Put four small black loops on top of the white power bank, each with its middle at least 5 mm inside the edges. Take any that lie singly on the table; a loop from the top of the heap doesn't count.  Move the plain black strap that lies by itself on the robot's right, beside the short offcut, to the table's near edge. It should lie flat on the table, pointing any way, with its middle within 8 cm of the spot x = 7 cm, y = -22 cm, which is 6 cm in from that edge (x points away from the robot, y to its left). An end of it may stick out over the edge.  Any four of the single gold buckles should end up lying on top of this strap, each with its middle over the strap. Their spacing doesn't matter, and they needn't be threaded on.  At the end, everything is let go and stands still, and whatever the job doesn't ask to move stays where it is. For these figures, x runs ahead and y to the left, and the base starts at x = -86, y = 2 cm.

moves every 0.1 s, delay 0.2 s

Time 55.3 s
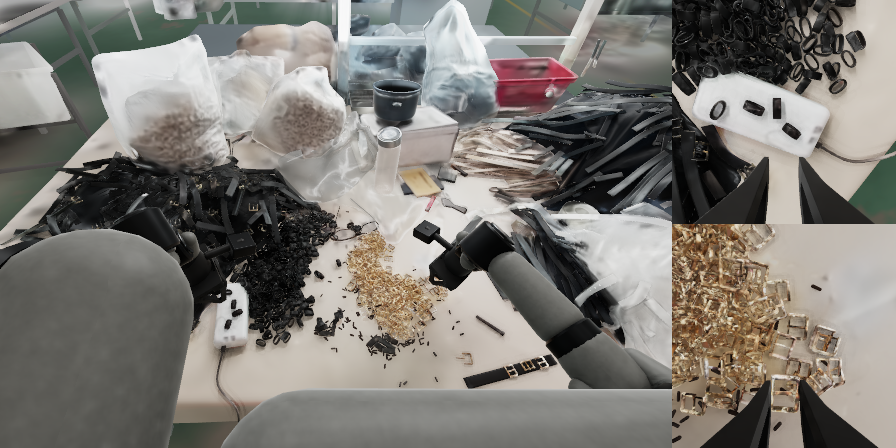C546 R560656355478595523569498572017e592592266 L446639335518598510552499415019e412553258

R527503444498466494500
R529503443498467494500
R530502444497468494500
R528502444497467494500e532436494
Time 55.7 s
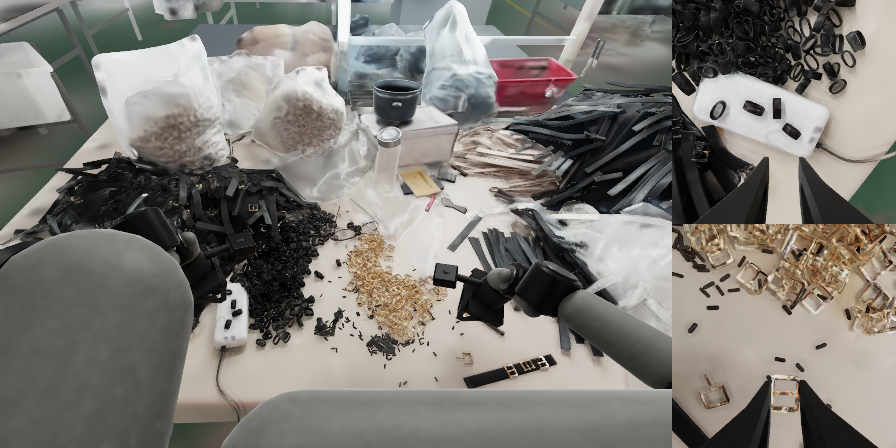C546 R570657334477597510528497596017e613578254 L446639335518598510552499415019e412553258

R527503445498467495500e524433504
R520512463499477496500
R513522482499488497500
R500523493500495500500
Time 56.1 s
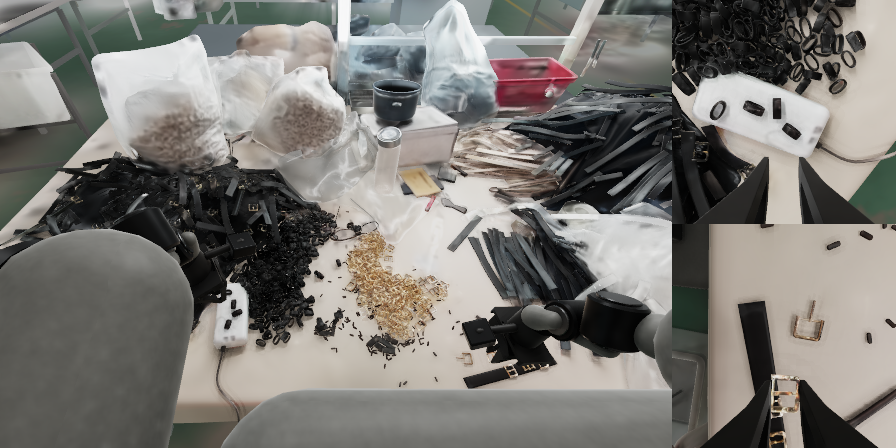C546 R580658313482598497484500599017e624558250 L446639335518598510552499415019e412553258

R497519497
R496509501
R498503502
R498500502
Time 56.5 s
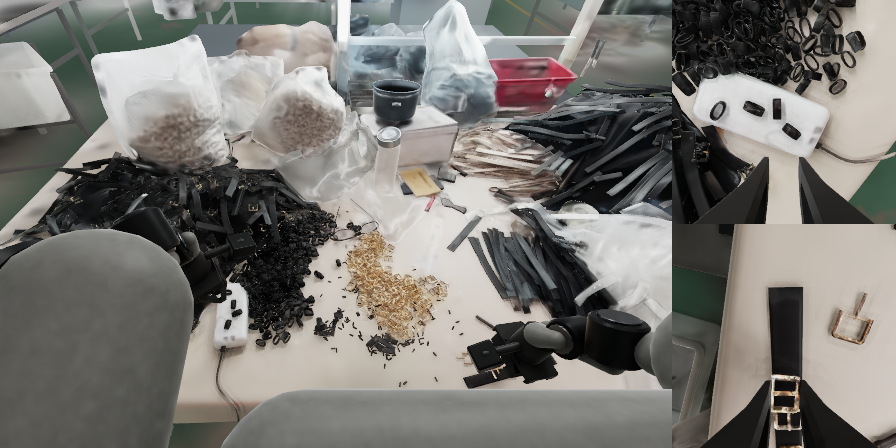C546 R582665310484599495477501597017e623560248 L446639335518598510552499415019e412553258

R498500502
R498500502
R498500502
hold
hold
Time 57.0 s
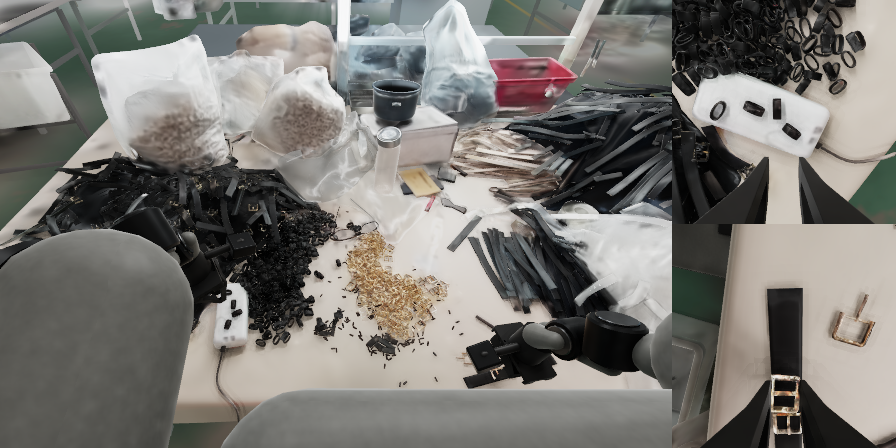C546 R582665310484599496477501597017e623561248 L446639335518598510552499415019e412553258

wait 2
R501505500
R501509499
R501509498
R500506498
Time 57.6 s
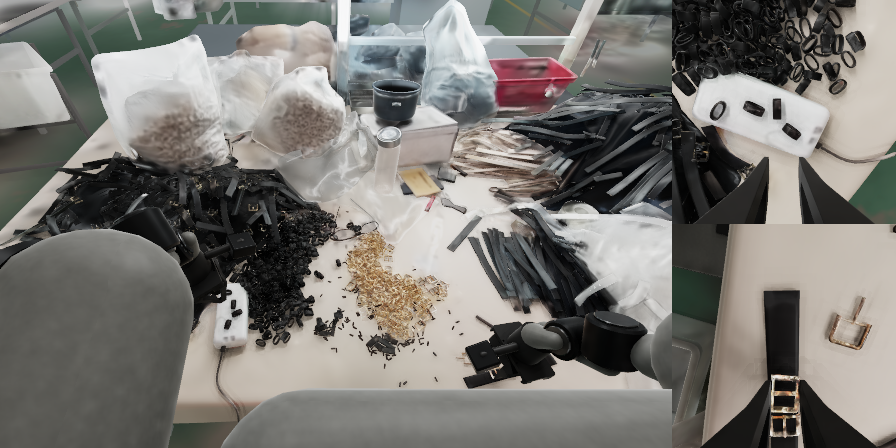C546 R581666310483599496476500597017e623562248 L446639335518598510552499415019e412553258

R500503499500500500514
R500502499500500500514
R500501499499500500510
hold
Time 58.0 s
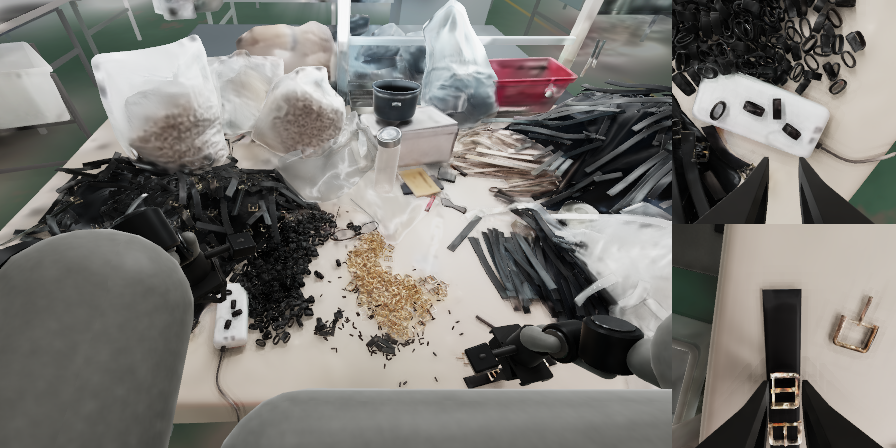C546 R581668310483599496476500597025e622564247 L446639335518598510552499415019e412553258

R501497499
R502493499
R504484500
R505475502
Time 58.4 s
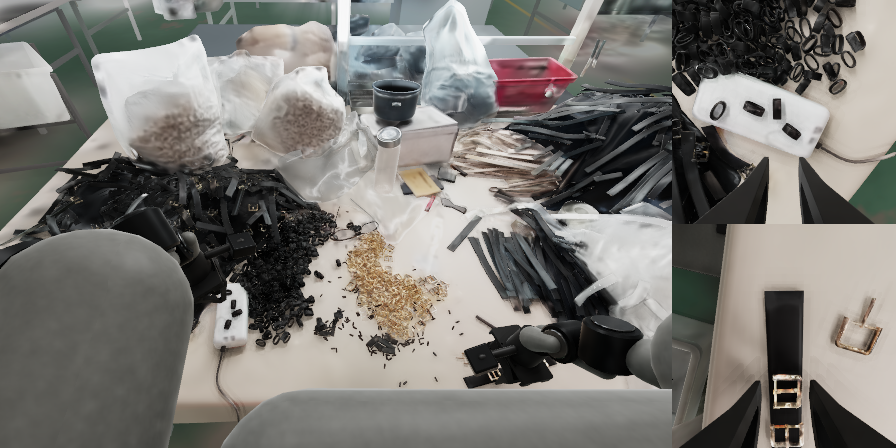C546 R581668310483598495476501597030e622563248 L446639335518598510552499415019e412553258

R508467505
R511462507
R511466506
R510471504
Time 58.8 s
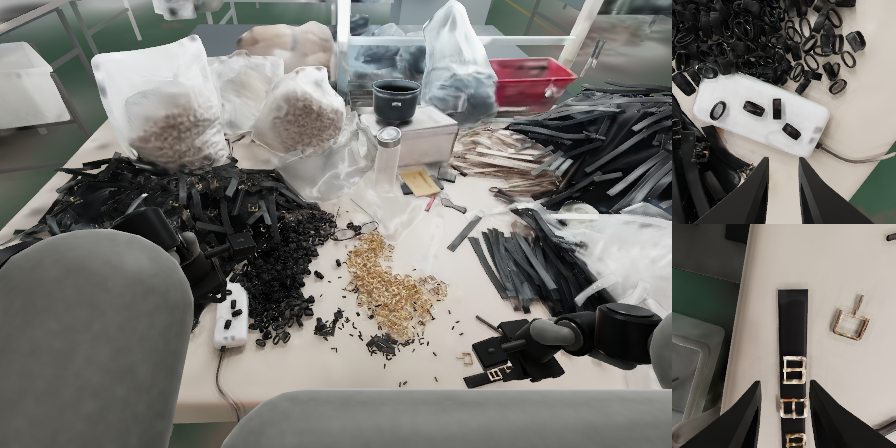C546 R582658309482598494476502597030e625552251 L446639335518598510552499415019e412553258

R506480502
R503486500
R502493501
R500497500
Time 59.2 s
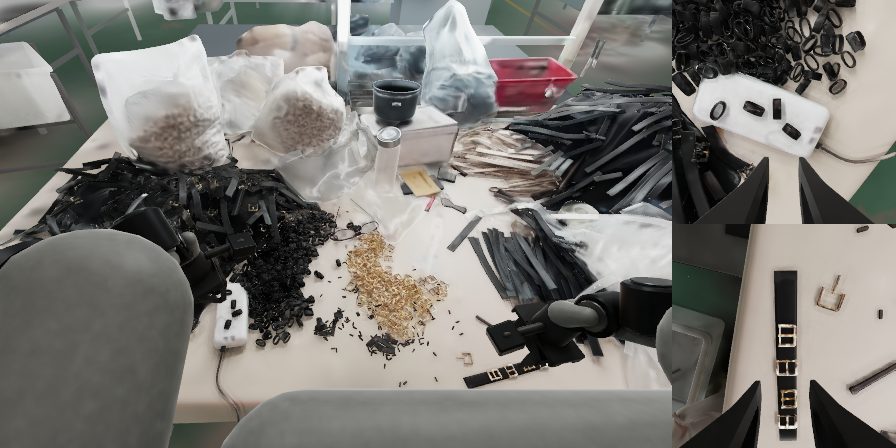C546 R585648311484599495476501597030e626539254 L446639335518598510552499415019e412553258

hold
hold
hold
hold
hold
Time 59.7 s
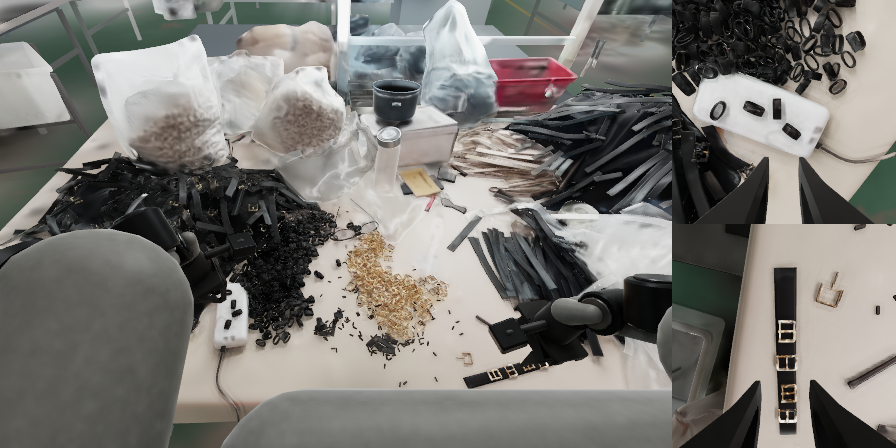C546 R586647311484599495476501597030e626537255 L446639335518598510552499415019e412553258

hold
hold
hold
hold
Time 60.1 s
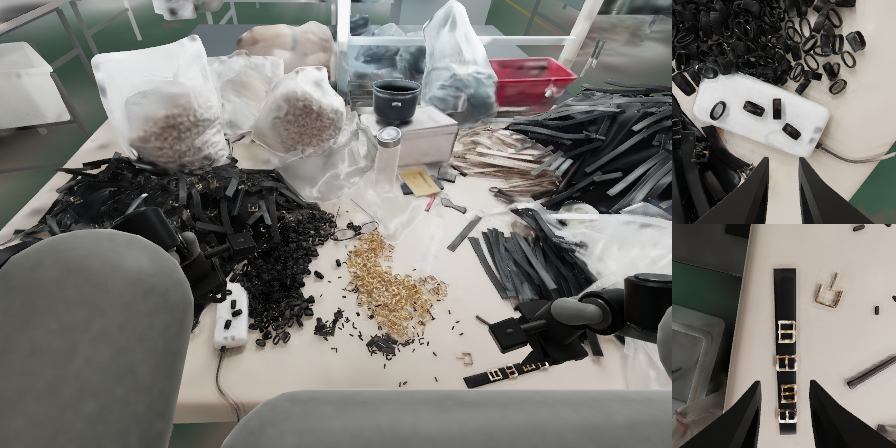C546 R585647311484599495477501597030e626537255 L446639335518598510552499415019e412553258

hold
hold
hold
hold
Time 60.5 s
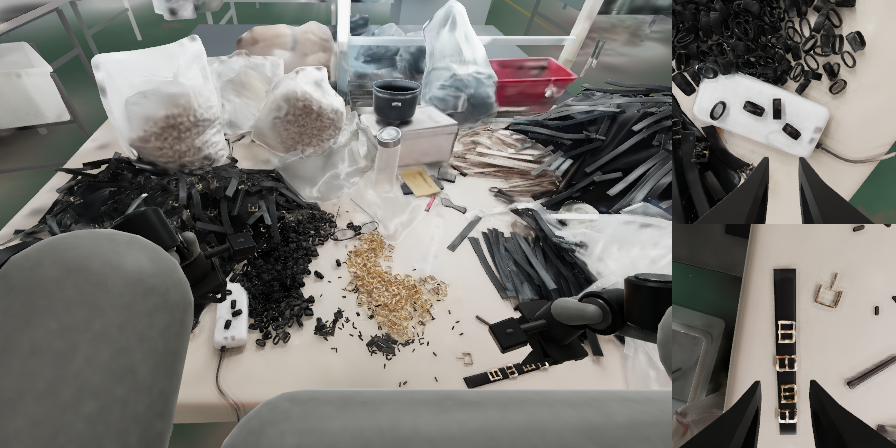C546 R585647311483599495477501597030e626537255 L446639335518598510552499415019e412553258

done
